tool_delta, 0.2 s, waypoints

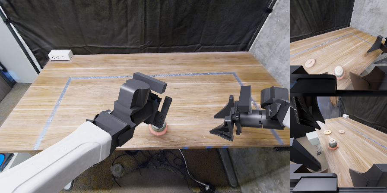R 261 505 321, -78 48 41, 47 0 88, 74. L 26 439 336, 47 47 75, 85 0 -53, 74. Camera 626, -1 73 68, 100 1 0

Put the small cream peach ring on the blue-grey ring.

R500500500500500499501 L487500478500493500500
